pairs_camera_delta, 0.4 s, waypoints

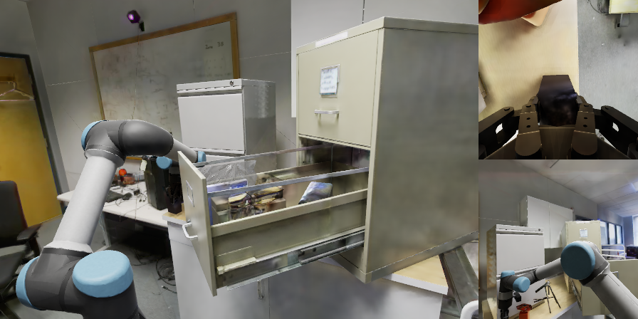R -342 216 1355, -7 97 25, -56 17 -81, 35. Camera 594, -5 -97 -23

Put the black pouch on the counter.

position x=+1 y=+5 z=+1 rotation rx=+0.0 ry=+0.1 rz=+0.0 grip=-35
